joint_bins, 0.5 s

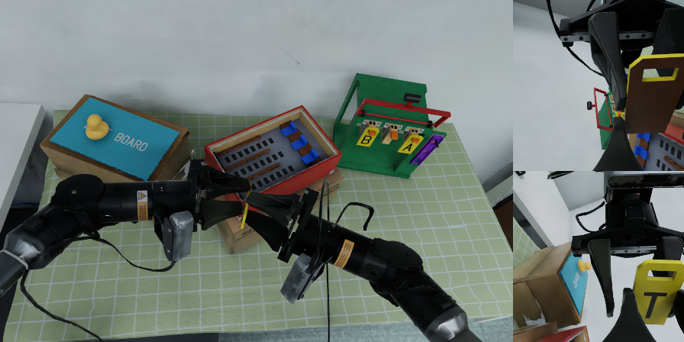R joints 25 63 -36 -69 -48 -11, 224 -35 364, 40 92 -1, 32 -12 94, 33. L joints -24 78 -55 87 -54 4, 249 -13 353, 18 -97 -17, -27 11 -96, 48. Camera 5 2 849, 51 -7 -86, 1 -100 9

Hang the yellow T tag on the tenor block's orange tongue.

108 131 135 151 128 135 66 147 120 144 111 137 124 123
